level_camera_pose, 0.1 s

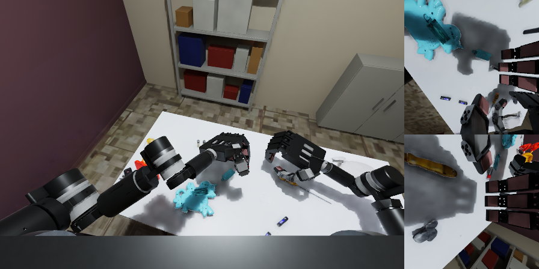R 309 668 391, -91 33 -25, -25 5 97, 36, tips -22 93 159, -33 127 156, -38 150 133, -35 168 107. L 156 614 334, 97 17 -18, 2 -77 -64, 76, tips -26 -97 158, -9 -176 184, -16 -198 159, -11 -215 128. Base. Camera 738, 0 77 64, 100 0 0
R577667348409533475475505597036t500500500i500500500m500500500r500500500 L539653333597517482502423436076t500500500i500500500m500500500r500500500 B500500500

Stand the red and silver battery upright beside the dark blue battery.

R565669350411533469469505595036t499500499i500499500 L526653333597523488510425435076m501499500
